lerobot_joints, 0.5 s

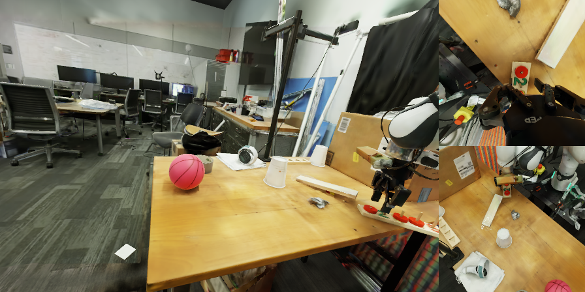R joints -30 -6 9 -148 0 144 103, 416 -159 41, 2 0 -100, 83 -56 2, 58. Camera 91 535 330, 91 -30 -29, -28 -95 13
{"j1.pos": -29.8, "j2.pos": -6.0, "j3.pos": 9.0, "j4.pos": -148.2, "j5.pos": 0.1, "j6.pos": 144.1, "j7.pos": 102.9, "grip.pos": 72}

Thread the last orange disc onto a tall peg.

{"j1.pos": -28.7, "j2.pos": -3.9, "j3.pos": 10.7, "j4.pos": -147.1, "j5.pos": -0.7, "j6.pos": 143.8, "j7.pos": 106.4, "grip.pos": 72}
